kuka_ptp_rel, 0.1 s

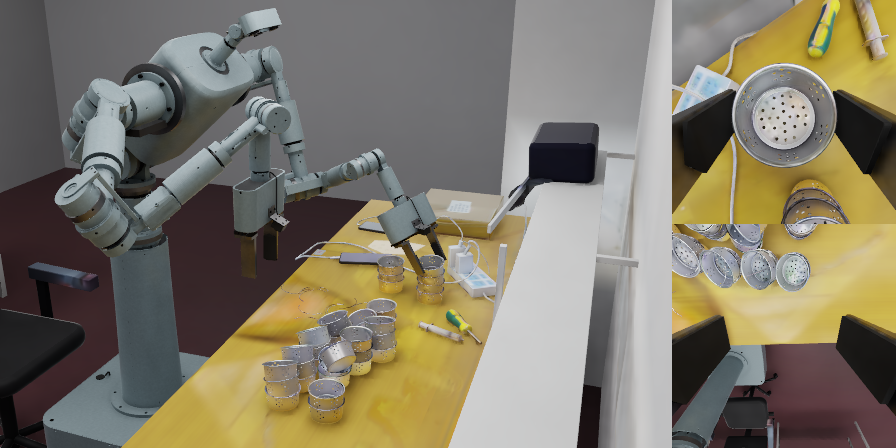R joints 8 37 59 -116 82 124 50, 383 -418 297, -3 0 -100, -1 -100 0, 88. L joints -154 -99 134 -94 11 86 -11, 610 124 111, 52 -12 -85, -49 -85 -18, 74. Camera 1002 -1675 887, -32 88 -34, 94 34 0

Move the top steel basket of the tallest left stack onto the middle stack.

L: GRIP(69.1)
